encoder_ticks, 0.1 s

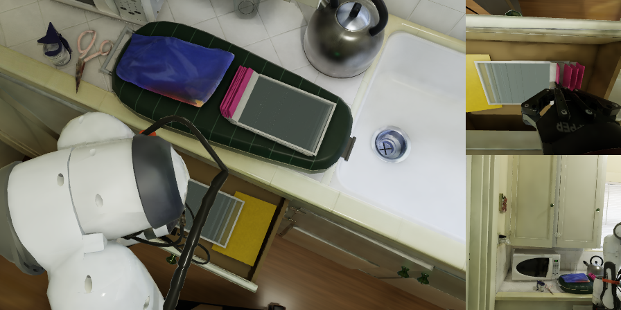R joints 20 36 0 -150 -1 188 37, 360 131 -130, 0 1 -100, 27 96 1, 4. Camera 171 -82 997, 28 3 -96, 12 -99 0
2277,2463,2043,342,2032,4183,2463,4

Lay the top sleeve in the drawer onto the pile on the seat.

2277,2460,2044,341,2032,4177,2462,0
